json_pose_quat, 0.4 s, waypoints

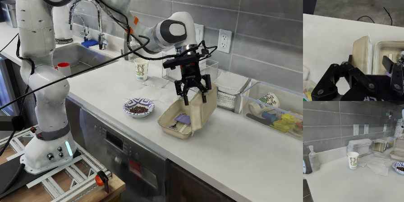R 403 -388 160, -24 -47 -85, -28 87 -41, 73. Camera -344 -898 688, 61 61 -50, 71 -71 0
{"arm": {"position": [0.403, -0.388, 0.160], "rotation": [0.153, 0.109, -0.955, 0.230], "gripper": 0.073}}

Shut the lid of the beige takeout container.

{"arm": {"position": [0.383, -0.314, 0.142], "rotation": [0.137, 0.101, -0.959, 0.227], "gripper": 0.072}}
